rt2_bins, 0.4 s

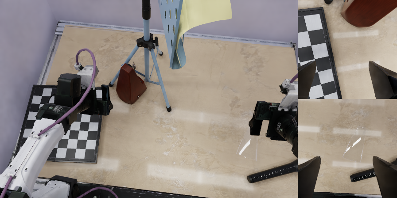R 264 -299 233, 66 4 -75, 5 -100 -1, 87. L 310 248 129, 63 -22 -75, -10 -97 21, 87. Camera 0 32 918, 40 4 -91, 11 -99 0

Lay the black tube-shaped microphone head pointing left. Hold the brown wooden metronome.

0 119 117 115 128 132 98 75 141 115 146 137 110 114 0
